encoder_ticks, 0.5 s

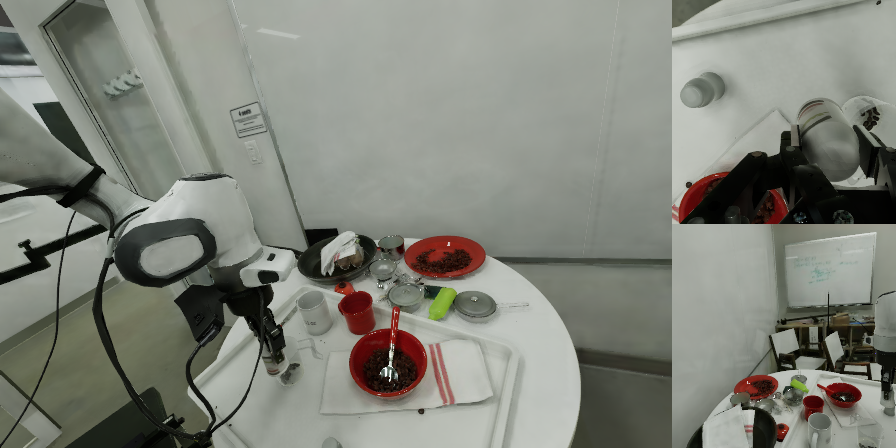R joints -5 -2 -1 -155 2 150 -4, 395 -42 181, -4 0 -100, 6 100 0, 40. Camera 290 -461 566, 57 72 -39, 70 -68 -24
1990,2025,2041,289,2075,3756,2006,40

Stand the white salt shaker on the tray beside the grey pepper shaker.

1916,2241,2035,265,2168,4024,1967,0
